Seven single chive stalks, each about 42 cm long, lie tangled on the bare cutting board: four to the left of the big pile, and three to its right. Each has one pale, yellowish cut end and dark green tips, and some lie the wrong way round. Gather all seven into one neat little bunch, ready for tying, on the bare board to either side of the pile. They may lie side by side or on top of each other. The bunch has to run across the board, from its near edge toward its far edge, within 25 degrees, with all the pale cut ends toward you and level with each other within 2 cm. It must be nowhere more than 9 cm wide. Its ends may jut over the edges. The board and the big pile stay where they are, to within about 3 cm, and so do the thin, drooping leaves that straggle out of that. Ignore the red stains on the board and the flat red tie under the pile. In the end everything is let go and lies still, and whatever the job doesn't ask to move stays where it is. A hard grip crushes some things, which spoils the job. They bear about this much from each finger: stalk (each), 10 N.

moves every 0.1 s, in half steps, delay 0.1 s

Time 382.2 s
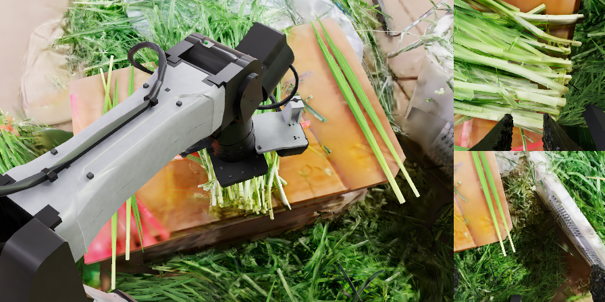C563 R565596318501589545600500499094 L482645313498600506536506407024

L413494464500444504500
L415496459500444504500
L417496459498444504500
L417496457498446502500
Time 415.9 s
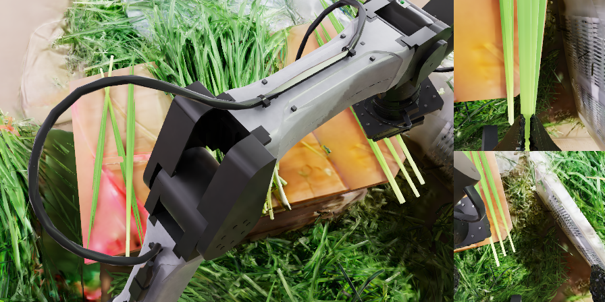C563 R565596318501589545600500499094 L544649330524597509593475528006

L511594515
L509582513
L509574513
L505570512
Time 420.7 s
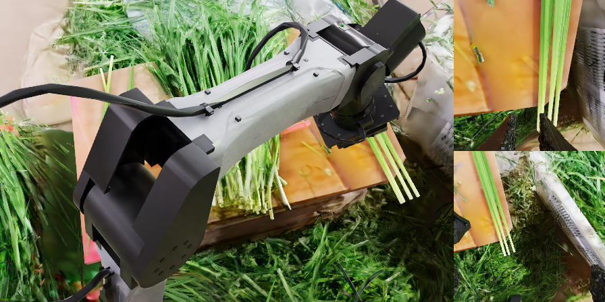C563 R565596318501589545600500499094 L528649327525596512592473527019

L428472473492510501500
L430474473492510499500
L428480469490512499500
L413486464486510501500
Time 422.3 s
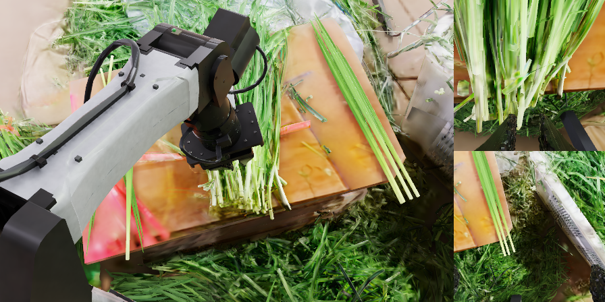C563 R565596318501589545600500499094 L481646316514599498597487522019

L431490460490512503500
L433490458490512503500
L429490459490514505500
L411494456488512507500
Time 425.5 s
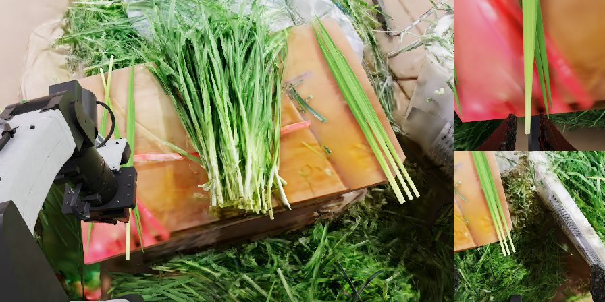C563 R565596318501589545600500499094 L436661300502599486600499510019

hold
hold
L500508500500500500500
L500516500
L500526500
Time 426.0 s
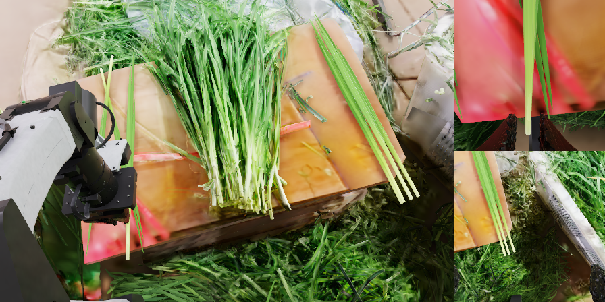C563 R565596318501589545600500499094 L436662300502599486600499509019

L498530502
L496524506
L497520508
L497518508
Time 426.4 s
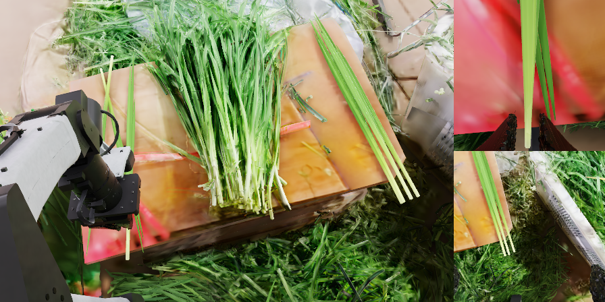C563 R565596318501589545600500499094 L436667300503599485600499509019

L498518506
L498518504
L498516506
L498512504
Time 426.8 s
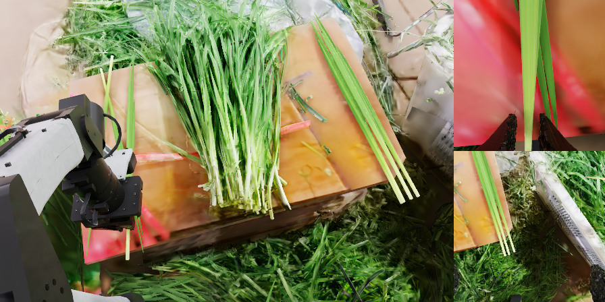C563 R565596318501589545600500499094 L436669300503599485600499509019

L498510504
L498506504
L498504504
L498502504
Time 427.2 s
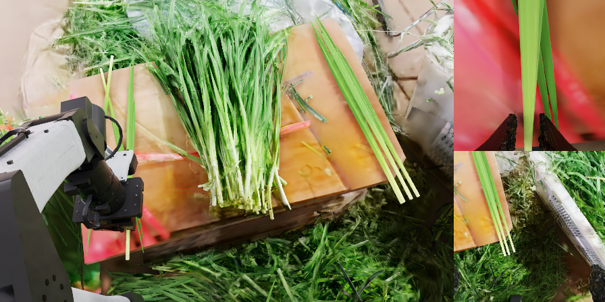C563 R565596318501589545600500499094 L436670300503599485600499509019

L498502504
L498502504
L498502504
L498502504
L498502504
L498502504
L498502502502502502488
L498500500500502502488
L496500500500502504494
hold
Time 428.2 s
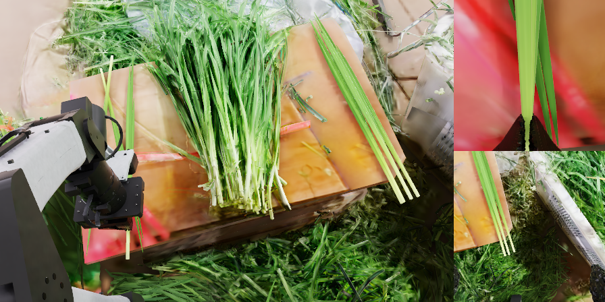C563 R565596318501589545600500499094 L436671300503599486600498509005

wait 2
L498492498
L498484498
L498462498
L498442498
L498430500
L500422498
L503438490
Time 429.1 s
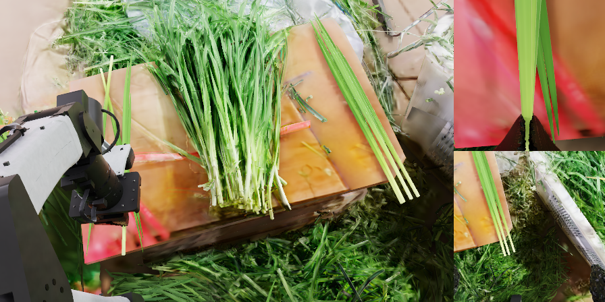C563 R565596318501589545600500499094 L435666302501599488600500509005

L507456484
L509466481494500498500
L507470488
L505470490
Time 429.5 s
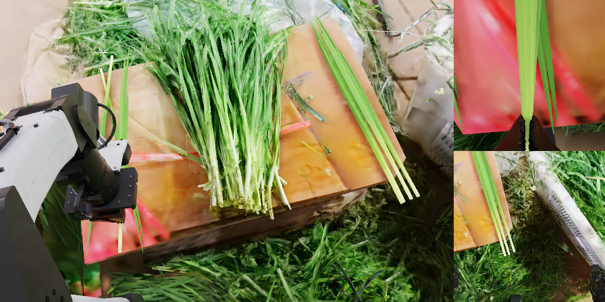C563 R565596318501589545600500499094 L435664301501599487600500509005

L505470492
L506474494
L505482492
L503492490
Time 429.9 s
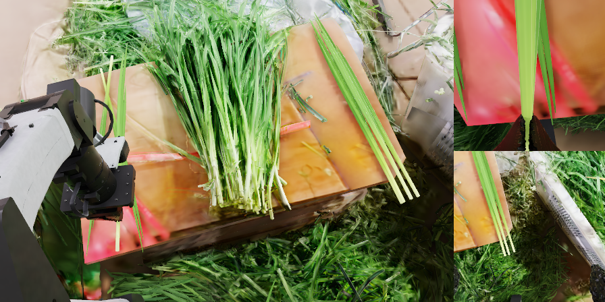C563 R565596318501589545600500499094 L435660301501599487600500509005

L503498492
hold
hold
L500500504
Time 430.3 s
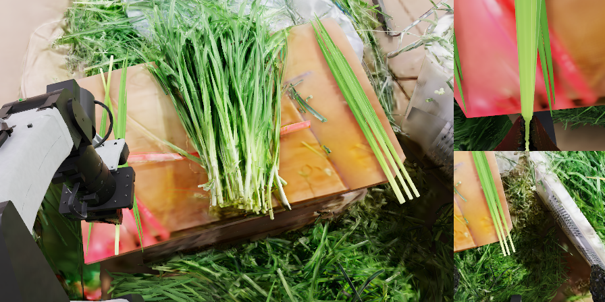C563 R565596318501589545600500499094 L436660300501599485600500509005

L500500504
L500500504
L500500504
L500500504
L500500504
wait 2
L504486504
L508474505
L520440505
L530414498498500498500
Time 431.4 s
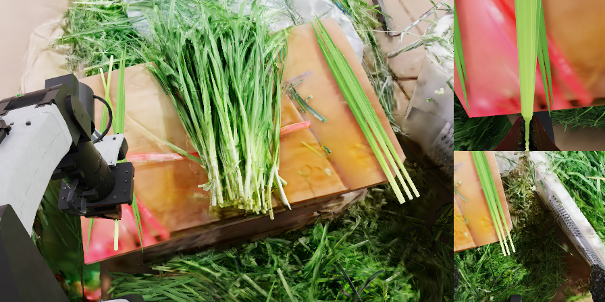C563 R565596318501589545600500499094 L436656302500599488600501509005

L562404496496496494500
L590408494493492490500
L605442487489490489500
L603470485487486489500
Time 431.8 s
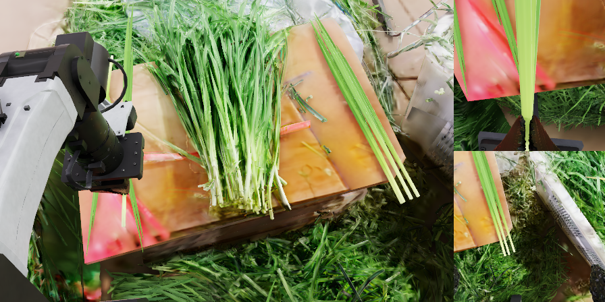C563 R565596318501589545600500499094 L448641307501600493600499506005

L593490488487484489500
L568498492487484491500
L568504502489484493500
L575510507489484493500
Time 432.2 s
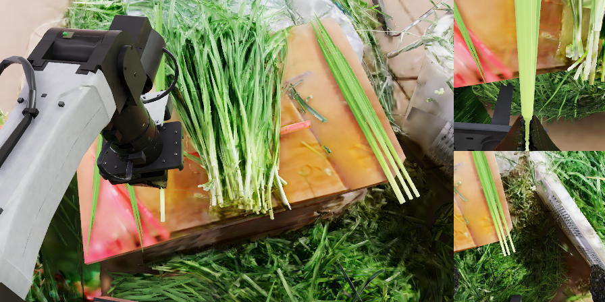C563 R565596318501589545600500499094 L460638306505600492599495510005

L589512510491488493500
L571512511493488492500
L571512517495486492500
L578512525497486492500
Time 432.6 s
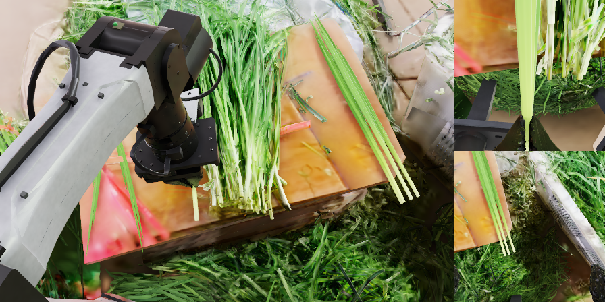C563 R565596318501589545600500499094 L471638306508599489599494513005

L594512532499488492500
L580514529501490492500
L578514529501488490500
L582514531501486490500
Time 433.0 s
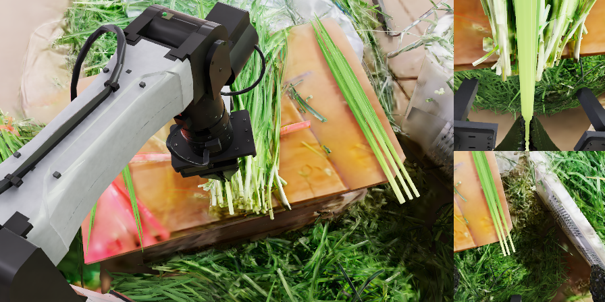C563 R565596318501589545600500499094 L483638308510599489598492516005

L596514534501488490500
L584516529501492492500
L582518529501490492500
L584516531501488492500
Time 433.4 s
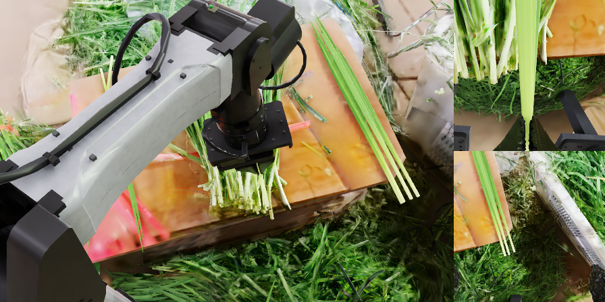C563 R565596318501589545600500499094 L495638311513599491598489519005

L598516534503490490500
L582518529501492490500
L582518527501490490500
L586518528501490490500
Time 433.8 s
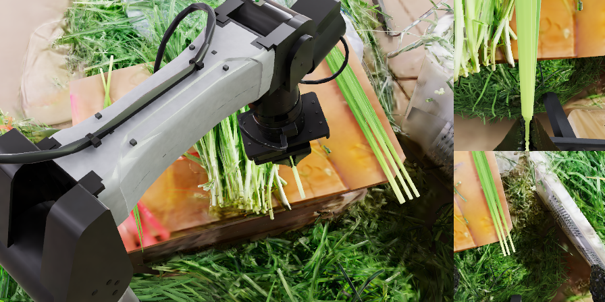C563 R565596318501589545600500499094 L506638313516598493596486522005

L602518531501490490500
L586522524501492492500
L584524527501492492500
L586524528501490492500
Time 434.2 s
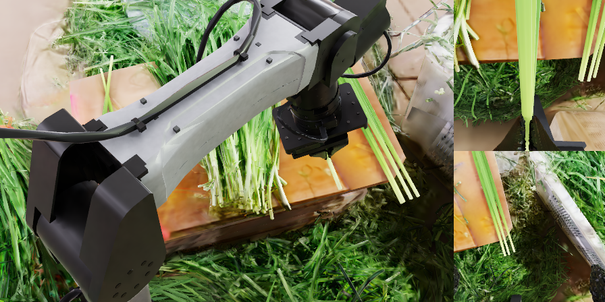C563 R565596318501589545600500499094 L518638316519598495595482525005

L600524531501490490500
L584526525499494492500
L582540523500494494500
L582550525502492494500
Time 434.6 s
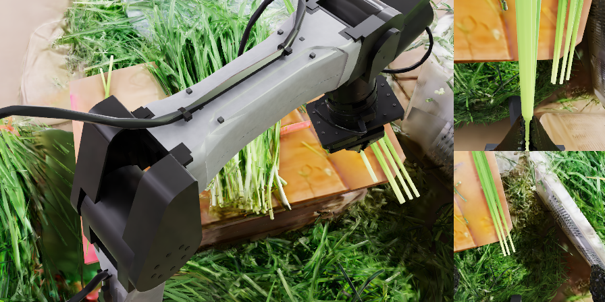C563 R565596318501589545600500499094 L529638318522597496594480528005

L592560526501492492500
L578582523502494494500
L560594524504496494500
L541590521504496494500
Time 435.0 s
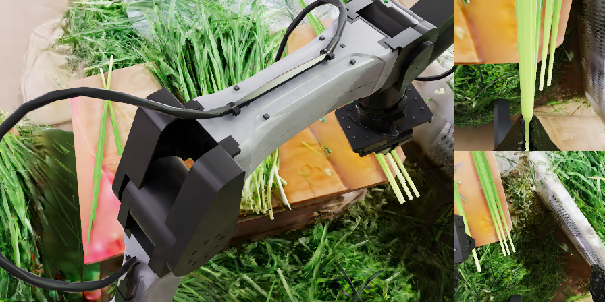C563 R565596318501589545600500499094 L540645320525597497593477530005

L527594516
L523596513
L521594509
L516582507
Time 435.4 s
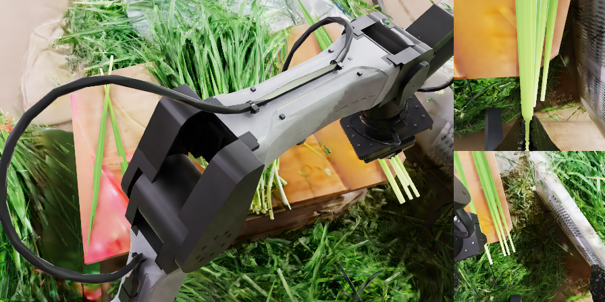C563 R565596318501589545600500499094 L542652321527596499592475531005

L514574505
L512568505
L510568503
L506572500
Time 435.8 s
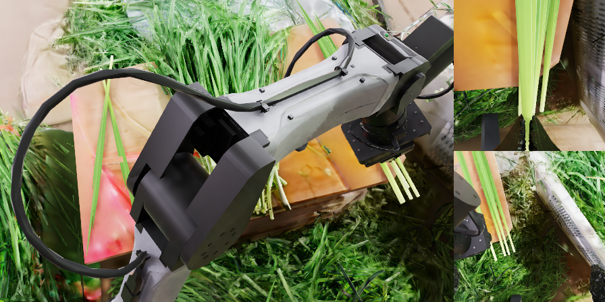C563 R565596318501589545600500499094 L543656322528596500591474531005

L504570500
L504568500
L504568500
L504566500
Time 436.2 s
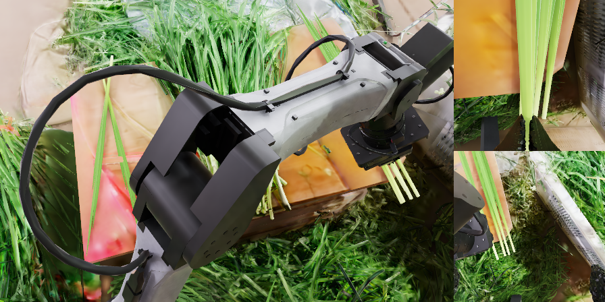C563 R565596318501589545600500499094 L543659322528596500591473531005

L502560498
L502556498
L502552498
L502552498
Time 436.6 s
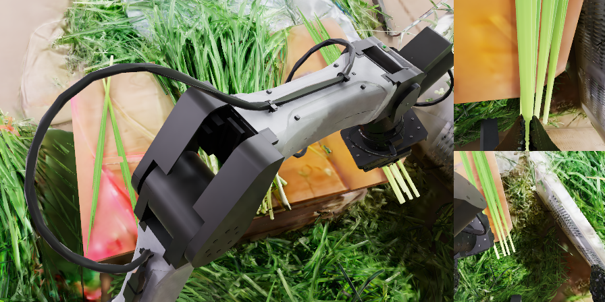C563 R565596318501589545600500499094 L543660322528596500591473531005

L502552498
L500546496
L502526498
L504506502
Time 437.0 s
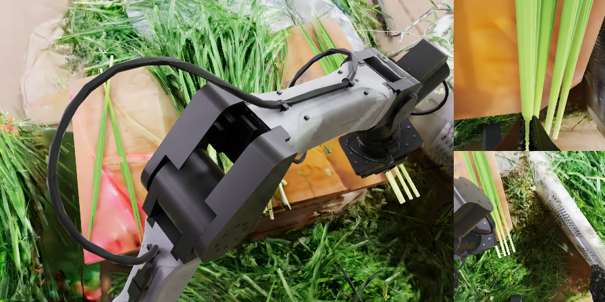C563 R565596318501589545600500499094 L543667321526597497592476531005

L504494504
L502496502
hold
hold
